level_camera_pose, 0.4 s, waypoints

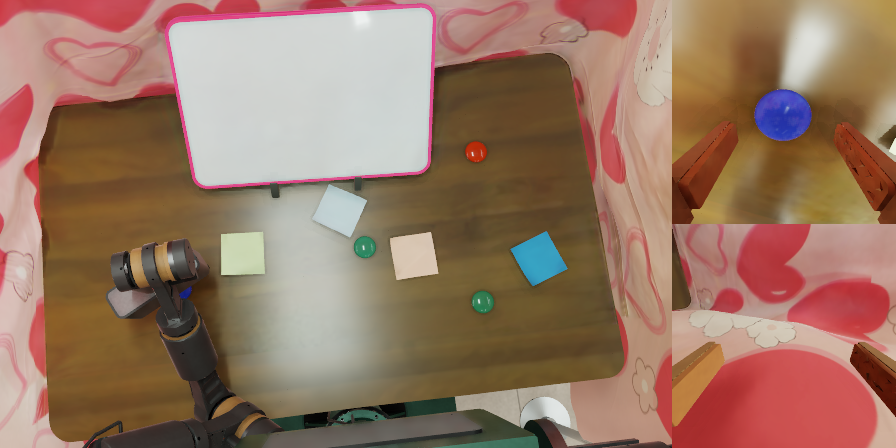R 392 621 232, -10 35 93, -8 -93 35, 72. L -271 1100 83, 0 100 0, 83 0 56, 54. Camera 1132, 0 98 17, 100 0 0
R598655308490535593492407535072 L432775271500600500583500556054

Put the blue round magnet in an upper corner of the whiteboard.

L431779270500600500583500556053
